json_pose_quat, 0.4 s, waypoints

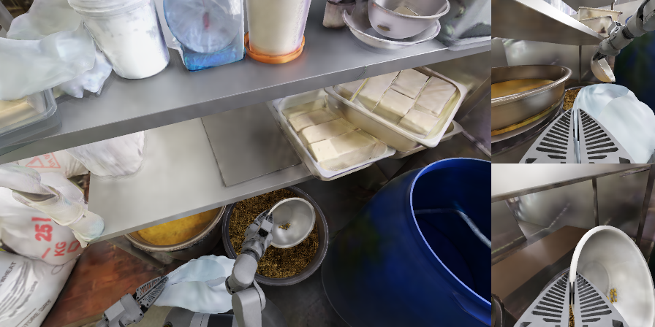R 579 -179 -171, 83 -30 -47, -43 -88 -20, 5. L 318 225 -229, 73 -65 -23, -67 -75 0, 6. Camera 196 -115 762, 56 4 -82, 4 -100 -2
{"right": {"position": [0.579, -0.179, -0.171], "rotation": [0.032, 0.822, -0.242, 0.514], "gripper": 0.005}, "left": {"position": [0.318, 0.225, -0.229], "rotation": [0.220, 0.732, -0.281, 0.581], "gripper": 0.006}}

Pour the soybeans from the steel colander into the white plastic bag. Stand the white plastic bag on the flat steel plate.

{"right": {"position": [0.566, -0.149, -0.151], "rotation": [0.029, 0.802, -0.271, 0.532], "gripper": 0.000}, "left": {"position": [0.362, 0.139, -0.293], "rotation": [0.227, 0.727, -0.292, 0.579], "gripper": 0.000}}
